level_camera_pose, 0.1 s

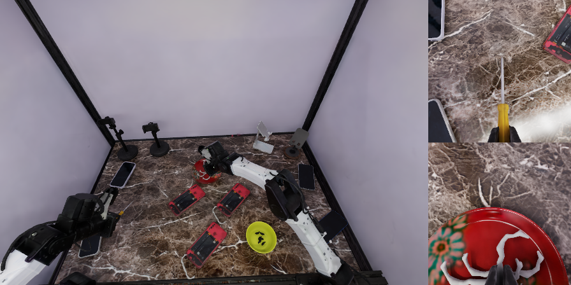R -60 788 570, -45 75 48, 73 1 69, 5. L -376 672 265, 13 83 54, 97 0 -24, 11. Camera 826, -2 73 68, 100 3 0
R485697392455575548573501569005 L406668316513583554597500476011

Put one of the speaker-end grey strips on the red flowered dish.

R483697392453574548572500570000 L406668316513583554597500476000
